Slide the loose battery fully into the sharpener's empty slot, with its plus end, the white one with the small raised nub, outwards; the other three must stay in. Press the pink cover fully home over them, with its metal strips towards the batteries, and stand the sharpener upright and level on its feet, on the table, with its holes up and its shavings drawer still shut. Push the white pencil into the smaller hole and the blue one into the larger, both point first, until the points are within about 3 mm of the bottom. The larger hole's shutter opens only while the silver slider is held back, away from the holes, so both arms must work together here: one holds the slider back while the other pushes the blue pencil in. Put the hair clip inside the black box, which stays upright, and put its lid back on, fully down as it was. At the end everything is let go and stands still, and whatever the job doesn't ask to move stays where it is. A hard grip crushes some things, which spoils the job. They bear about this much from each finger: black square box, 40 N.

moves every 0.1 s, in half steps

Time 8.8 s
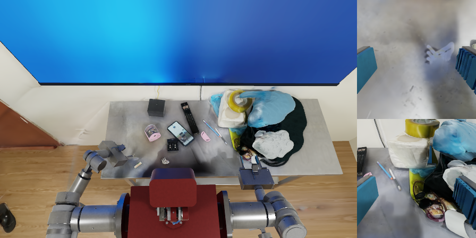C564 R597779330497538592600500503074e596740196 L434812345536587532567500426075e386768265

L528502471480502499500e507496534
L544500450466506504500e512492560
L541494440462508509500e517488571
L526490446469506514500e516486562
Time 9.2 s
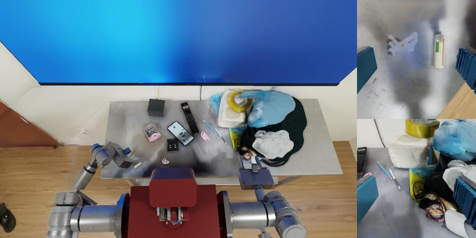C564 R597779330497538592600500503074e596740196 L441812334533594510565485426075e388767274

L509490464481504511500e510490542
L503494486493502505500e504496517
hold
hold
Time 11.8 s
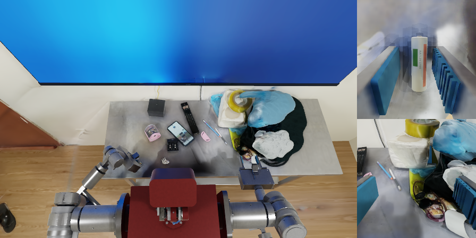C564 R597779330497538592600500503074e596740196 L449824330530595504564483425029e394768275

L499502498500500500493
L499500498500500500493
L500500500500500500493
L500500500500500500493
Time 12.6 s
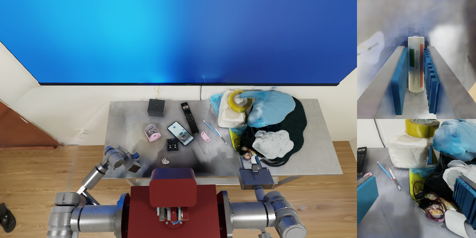C564 R597779330497538592600500503074e596740196 L449824330530595504564483425014e394768274

L500500500500500500495
L500500500500500500495
L500488500500500500506
L500478500
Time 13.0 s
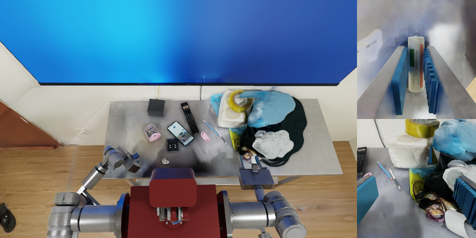C564 R597779330497538592600500503074e596740196 L449823329530595504564483425013e394768275

L500474500
L500474500
L501474502
L501474502
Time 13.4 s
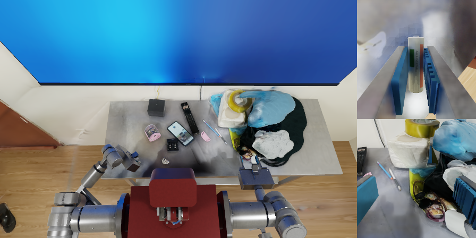C564 R597779330497538592600500503074e596740196 L448817329530595504564483425014e394768277

L500484500
hold
hold
hold
L526496502499500498500e515498514
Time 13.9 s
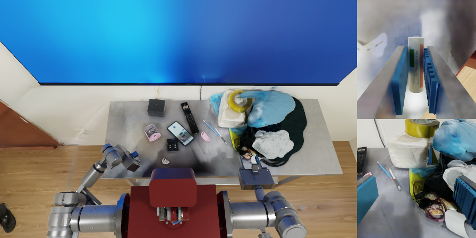C564 R597779330497538592600500503074e596740196 L450816330530595504564483425014e396767279

L591484508495504493500e550494544
L653462511493508490500e588484575
L680442507494512492500e609468588
L659438502498514497500e601458579
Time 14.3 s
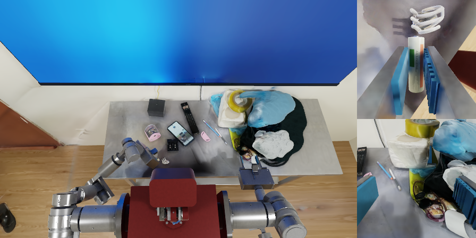C564 R597779330497538592600500503074e596740196 L480808331535594497559476423014e411764291

L604454499502510499500e568466550
L539480500e527486518
L507496500
hold
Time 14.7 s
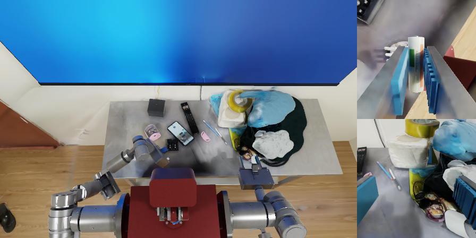C564 R597779330497538592600500503074e596740196 L490803331536593497556476420014e419760297

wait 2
L510508500e507498503
L540528502500502500500e521494505
L569550501501506502500e537490508
L582562499505508504500e547486509
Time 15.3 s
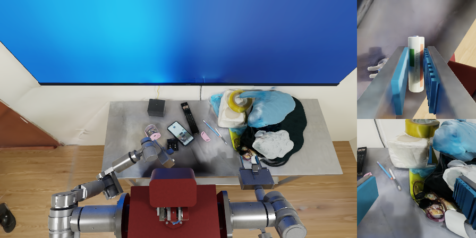C564 R597779330497538592600500503074e596740196 L499812331534594497555477419014e423759298

L580564500508508504500e547484509
L564554502508508502500e539486507
L538534503506506501500e524490503
L514514500e510496500
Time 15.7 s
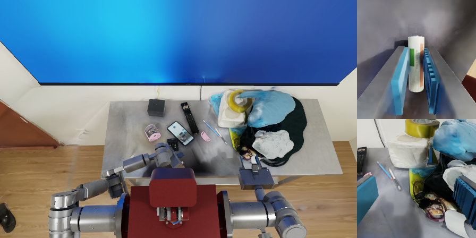C564 R597779330497538592600500503074e596740196 L510821331532595499551482416014e431756299

L504500499
hold
hold
hold
L500508500500500500490
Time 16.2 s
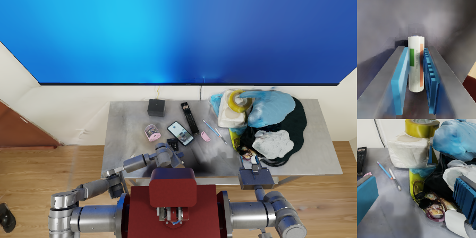C564 R597779330497538592600500503074e596740196 L510821331532595499551482416013e431756299

L500516500
L500514500e511512478
L500510500e515514475
L502508499
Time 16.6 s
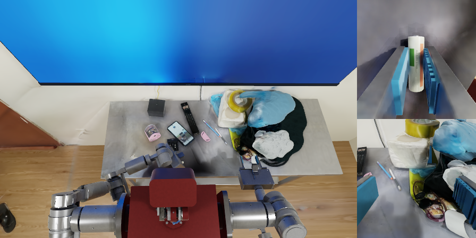C564 R597779330497538592600500503074e596740196 L511823332532595500551482416013e433758296

L500506500
L499504498
hold
L500502500500500500515
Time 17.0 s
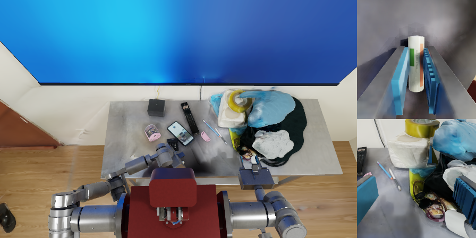C564 R597779330497538592600500503074e596740196 L511823332533594500551482416017e433758296

L500502500500500500515
L499500498500500500506
hold
hold
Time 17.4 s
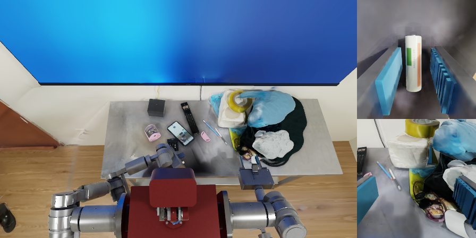C564 R597779330497538592600500503074e596740196 L511823331533594500551482416026e433758296

hold
L497488502500500500524
L496478501500500500524
L496476501501500502507e505504494
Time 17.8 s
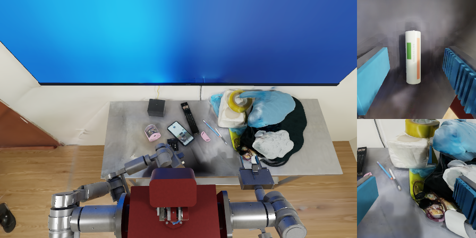C564 R597779330497538592600500503074e596740196 L510821331532595500551482416050e433758296

L496474501500500500524e507504493
L496472501500500500524
L496476501500500500507
L498486501
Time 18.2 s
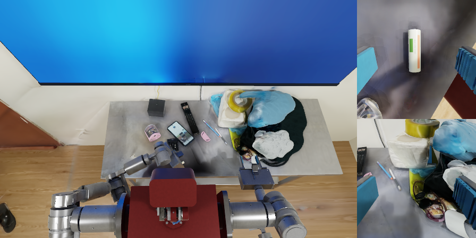C564 R597779330497538592600500503074e596740196 L509817331532595499551482416074e433758295

hold
hold
hold
L495498506500496500500e495500503
L484490519496488501500e486494515
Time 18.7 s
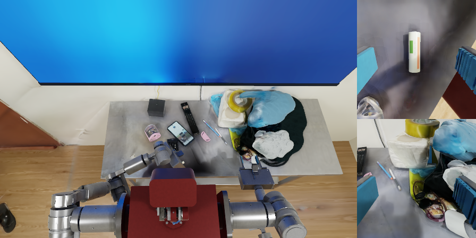C564 R597779330497538592600500503074e596740196 L508815332532595500553481417074e432757297

L468480534491476501500e476484531
L452466550489466502500e463474545
L442452560488460501500e454464553
L437438568486454500500e448454558
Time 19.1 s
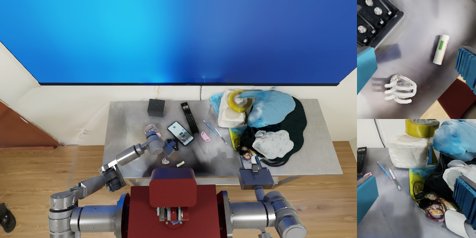C564 R597779330497538592600500503074e596740196 L498807342532595500573475437074e424751306

L434428570486452500500e446446559
L435416567487452499500e445440555
L439412559489454498500e445438547
L445414550491458497500e450440540
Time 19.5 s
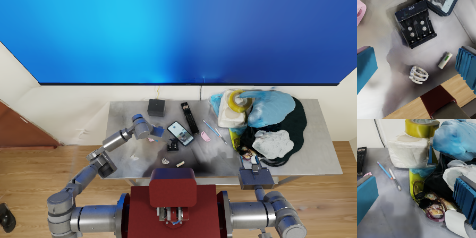C564 R597779330497538592600500503074e596740196 L485790355533594502590469469074e414739316

L454422539491466497500e458446531
L466438528493474497500e469458522
L480462516496484498500e481476511
L492486506e492492503
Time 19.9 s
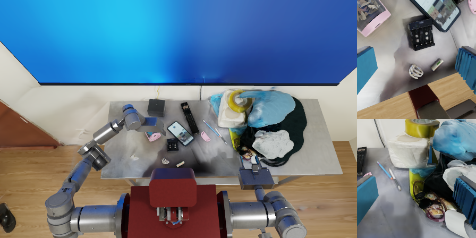C564 R597779330497538592600500503074e596740196 L479779360534594503593467486074e408732321

hold
hold
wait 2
L496512508499494498500e493502497
L483542529494474495500e474508494
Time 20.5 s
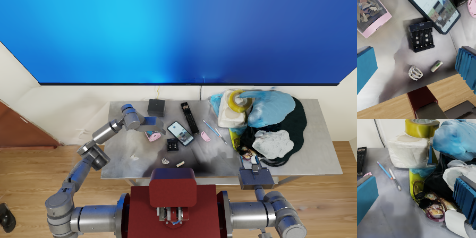C564 R597779330497538592600500503074e596740196 L478781363536593504593465491074e406732320

L460574554486450490500e453510489
L435594572484436487500e441512485
L417598577486432487500e439512482
L413584565492440491500e449508482
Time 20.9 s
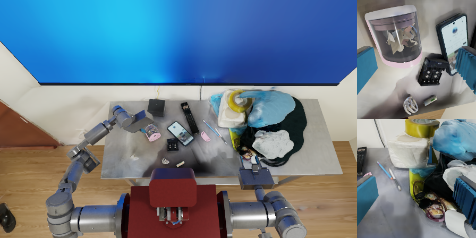C564 R597779330497538592600500503074e596740196 L464799377540591513583458537074e395734318

L438554540495462496500e466504487
L474522515499486498500e489500495
L497502502
hold
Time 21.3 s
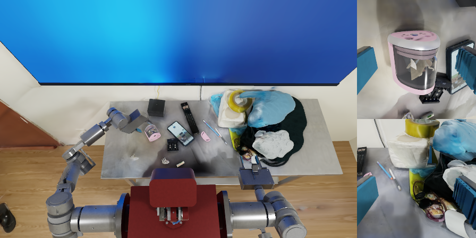C564 R597779330497538592600500503074e596740196 L459804381540590516578458546074e392734316

hold
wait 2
L501512502497502499500
L507524503496502498500
L507518503
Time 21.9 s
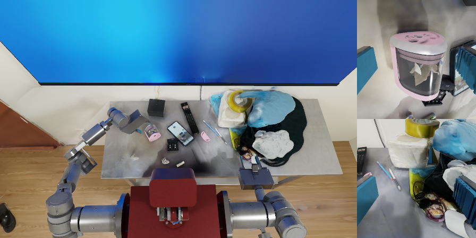C564 R597779330497538592600500503074e596740196 L459807381540591514578458547074e393735316

L507516503499502498500e518518495
L506520501498502497500e521520495
L507520500
L508516502
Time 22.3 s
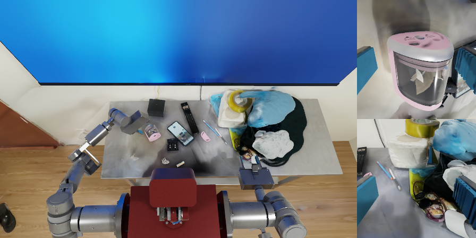C564 R597779330497538592600500503074e596740196 L460811381542590513578457547074e397737316

L508514502
L508514502
L507514503
L507514503
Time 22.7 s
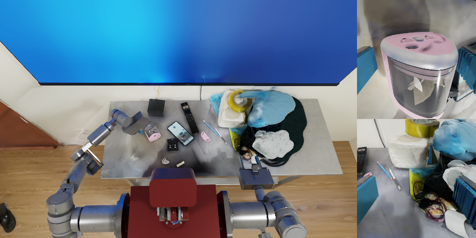C564 R597779330497538592600500503074e596740196 L462814382542590513577457547074e399738316

L507514503
L508514502
L504508502
hold
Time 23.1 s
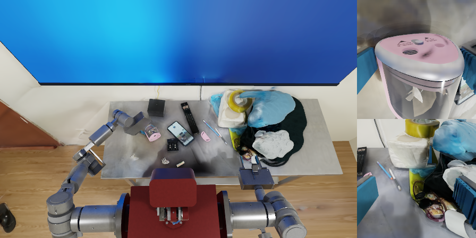C564 R597779330497538592600500503074e596740196 L463816382542590513577457547074e401738316

L500500500500502500460
L500498500500502500460
L500500500501500502460
L500500500501500502460
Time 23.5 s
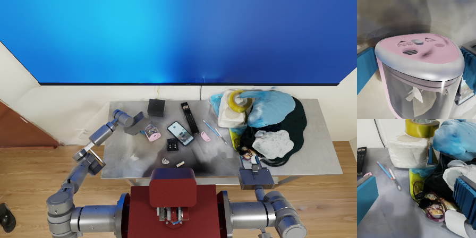C564 R597779330497538592600500503074e596740196 L463816382542590513578457546073e401738316

L500500500500500500460
L500488500498500497490
L500476500495500496490
L501476497492500496490
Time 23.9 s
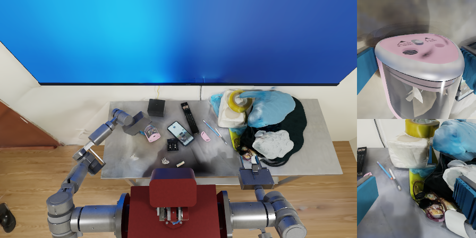C564 R597779330497538592600500503074e596740196 L462814381543590510577458547073e401737317

L501472502493500497490
L501470502492500496490
L503474501495500496490
L501486502
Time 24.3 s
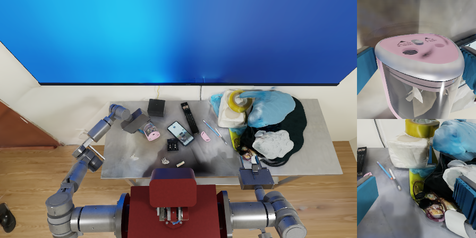C564 R597779330497538592600500503074e596740196 L462809381545589506577458549073e401734319

hold
hold
hold
L505502494496498498490e501504497
L517506479490492490490e502520489
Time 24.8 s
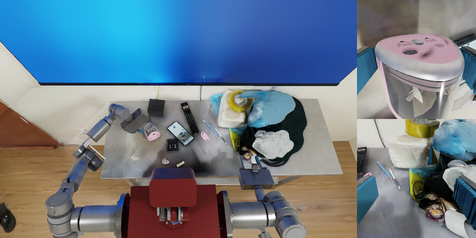C564 R597779330497538592600500503074e596740196 L463809380547588505575457551073e402735318

L529510458481486479490e500540476
L537514441472482470490e505554465
L537512433467476467490e505564455
L532510430462472463490e507568444
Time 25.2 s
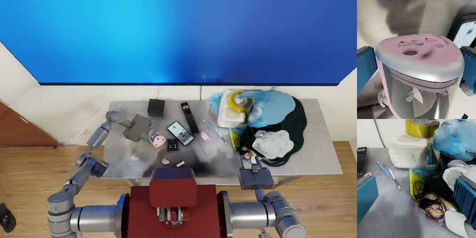C564 R597779330497538592600500503074e596740196 L471811368565576497556455570073e402746310

L520510430461470461490e509568436
L506510435462468463490e510566430
L495512440464468469490e510560427
L485514447467470474490e511550432
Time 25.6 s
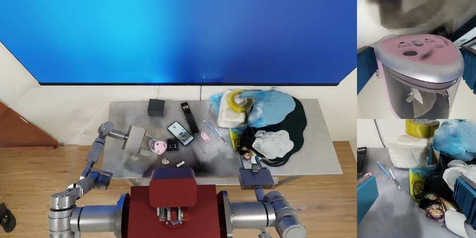C564 R597779330497538592600500503074e596740196 L471813355583556496527467590073e404759296

L479512456472474478490e510538440
L481510465480480482490e507526454
L488506479489488491490e505516472
L494504492495496496490e503504491
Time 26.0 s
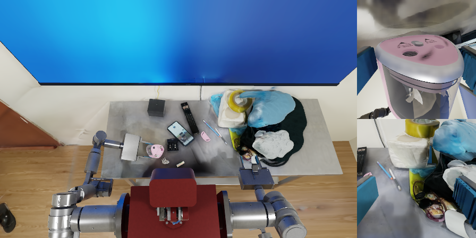C564 R597779330497538592600500503074e596740196 L468815348588547500513477596073e406765286

hold
hold
hold
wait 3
L500508500e501500502
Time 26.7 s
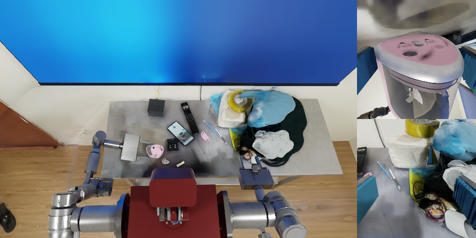C564 R597779330497538592600500503074e596740196 L468816348589546500512477597073e406765287

L500522500e499498506
L500524500e499496506
L498512501e499498503
L498506501
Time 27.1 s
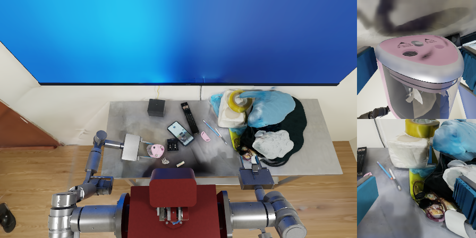C564 R597779330497538592600500503074e596740196 L469817349589545500512476596073e406764288

hold
hold
hold
R487488514506496501500e505510507
R458458548522488504500e514534527
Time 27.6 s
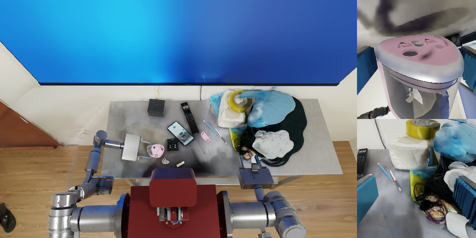C564 R595777333495535594600501505074e597743198 L469817349589545500512476596073e406764288

R413418582542474508500e525562553
R369388593553458507500e536580580
R339376580555446506500e543586601
R323386549553438502500e543578616
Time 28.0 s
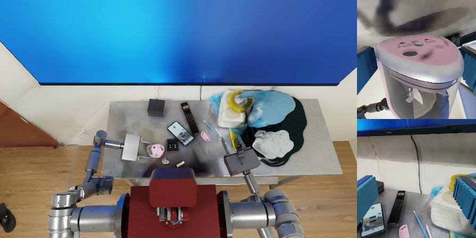C564 R565755349462498592592500538075e604758215 L469817349589545500512476596073e406764288

R326416518544434494500e540562621
R351450496532440490500e537546613
R389480487521454485500e530528589
R437494490510472490500e517514556
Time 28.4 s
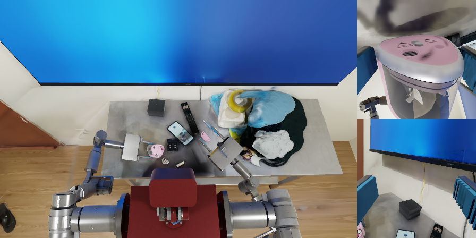C564 R537746349429485569571484569075e611767235 L469817349589545500512476596073e406764288

R478500496504488495500e508504522
hold
hold
hold
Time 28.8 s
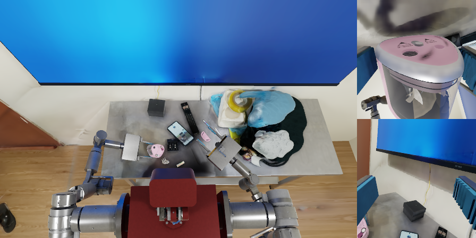C564 R535746348427486566568483571075e611768238 L469817349589545500512476596073e406764288

hold
R490504500502498499500e493502505
R461514493504488495500e488508521
R425530486505474489500e484514547
R393550479506462484500e480518572
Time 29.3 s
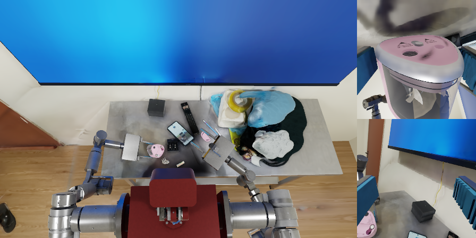C564 R524752346418489556557477579075e609769245 L469817349589545500512476596073e406764288

R374570468507452475500e474516593
R368590457506446467500e470510608
R380614449504442456500e468502619
R406634448501440448500e465490626
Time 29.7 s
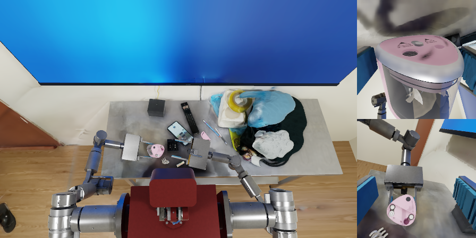C564 R499774337403514518512466593075e603770267 L469817349589545500512476596073e406764288

R444646454498442441500e463476630
R489648466495446436500e463464625
R532638483494454431500e464454617
R564616502494464431500e468448602
